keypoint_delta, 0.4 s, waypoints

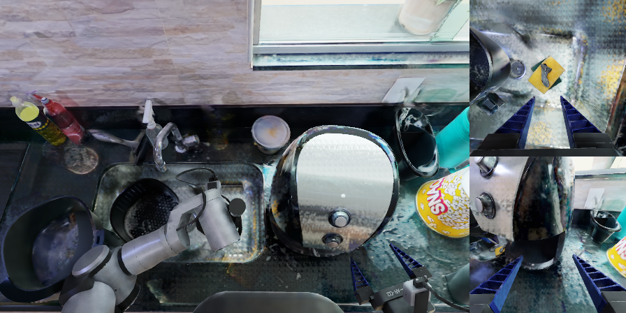R 308 737 109, -28 25 93, 96 -1 29, 103. L -65 892 223, -3 97 25, 99 -1 13, 54. Camera 1027, -2 89 45, 100 3 0

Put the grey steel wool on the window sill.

L494583528494501502504500500
